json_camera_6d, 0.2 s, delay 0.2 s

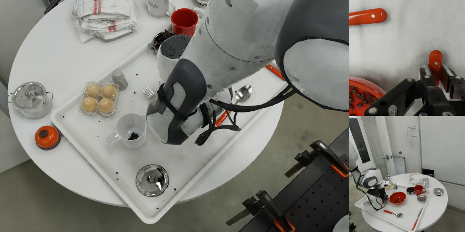R 13 20 886, 2 46 89, -75 60 -29, 15. Camera 828, 0 -46 -89
{"arm": {"position": [0.013, 0.020, 0.886], "rotation": [0.666, 0.657, -0.354, -0.746, 0.601, -0.288], "gripper": 0.015}}

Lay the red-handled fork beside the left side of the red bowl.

{"arm": {"position": [0.006, 0.020, 0.895], "rotation": [0.654, 0.673, -0.347, -0.757, 0.580, -0.302], "gripper": 0.000}}
